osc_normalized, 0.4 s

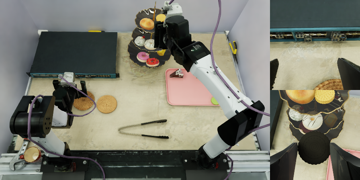R 435 -114 316, 89 14 -43, 15 -99 -1, 48. L 369 299 53, 97 -2 -23, -2 -100 -3, 88. Camera -147 16 954, 47 -2 -88, -2 -100 1

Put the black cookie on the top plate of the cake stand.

[0.292, 0.080, -0.022, 0.007, -0.004, 0.013, 0.14, 0.000, 0.000, 0.000, 0.000, 0.000, 0.000, -1.00]
